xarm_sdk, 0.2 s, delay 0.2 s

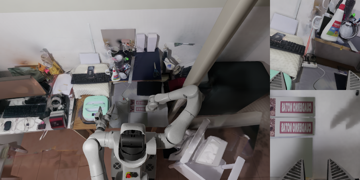R 384 -148 177, 13 1 -99, 2 -100 -1, 45. L 346 245 362, 94 -4 -34, 8 -95 31, 119. Camera -183 -16 1597, 49 1 -87, 3 -100 0
right.set_servo_cartesian([383.6, -148.2, 177.4, -179.7, -7.2, 1.0])
right.set_gripper_position(317)
left.set_servo_cartesian([345.5, 245.3, 361.9, 138.1, -62.4, 43.2])
left.set_gripper_position(840)

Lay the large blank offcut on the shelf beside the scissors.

right.set_servo_cartesian([355.9, -140.7, 134.8, -179.7, -3.3, 0.6])
right.set_gripper_position(284)
left.set_gripper_position(845)
